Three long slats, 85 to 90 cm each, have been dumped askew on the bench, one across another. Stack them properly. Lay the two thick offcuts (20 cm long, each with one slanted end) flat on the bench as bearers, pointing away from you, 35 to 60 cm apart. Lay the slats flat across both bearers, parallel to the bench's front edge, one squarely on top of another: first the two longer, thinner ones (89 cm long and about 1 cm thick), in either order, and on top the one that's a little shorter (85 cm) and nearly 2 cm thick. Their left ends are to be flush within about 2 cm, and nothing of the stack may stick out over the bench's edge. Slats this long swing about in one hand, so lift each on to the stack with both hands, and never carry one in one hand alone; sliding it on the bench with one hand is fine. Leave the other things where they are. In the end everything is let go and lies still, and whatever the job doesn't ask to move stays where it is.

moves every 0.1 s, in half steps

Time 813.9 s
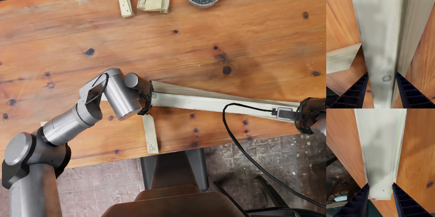C592 R626683240522598499510499599046e619560206 L482684256515599499510499600057e416615218

R436494501500496500490 L436492485
R434496501 L434494484500498500490
R434498501502496500490 L436498483500496500490
R436498501502494500490 L436498483
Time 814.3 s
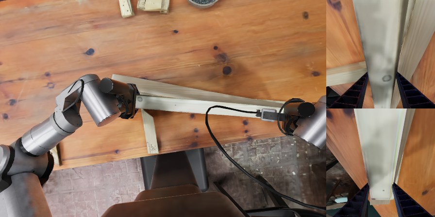C592 R613682240522598499508499600046e619563209 L468683253515599500508499600057e405613211

R434498501 L435498481500496498490
R434498503 L434498482e457496452
R434500501500496500490 L434498484e461496453
R434500501 L436498485500496500490
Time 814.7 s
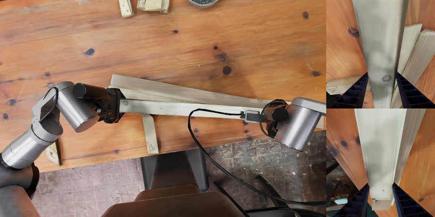C592 R599683239522598499506499600046e618568214 L454683249516599500505500600057e396611202

R436498503500496500490 L434498482
R436498503500496500490 L436498483
R434498503502496500490 L434498484502496500490
R434498503502496500490e481548531 L434498484
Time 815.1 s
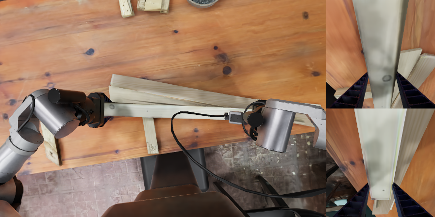C592 R585682239522598500504499600046e614575221 L440683245515599500503499600056e388606193

R434498501500496500490e477552532 L434498484500496500490
R433500501 L434498484
R433500501500496500490 L434498484
R432500502 L434500484500496500490e482482458
